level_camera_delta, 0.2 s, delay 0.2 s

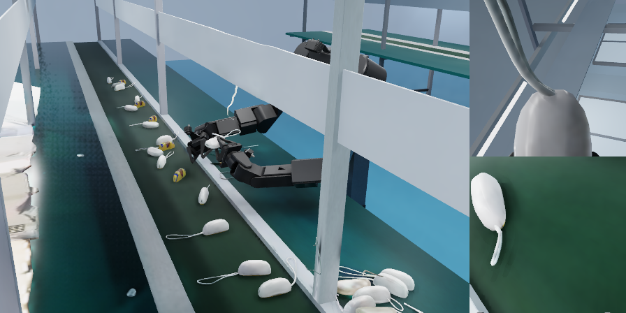R -157 723 1959, -11 43 -89, -82 47 33, 53. L -63 593 1787, -56 -42 71, -33 90 27, 29. Camera 808, 0 34 94, 100 0 0

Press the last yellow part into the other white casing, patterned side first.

R472513534513500522501 L500500500500500500487
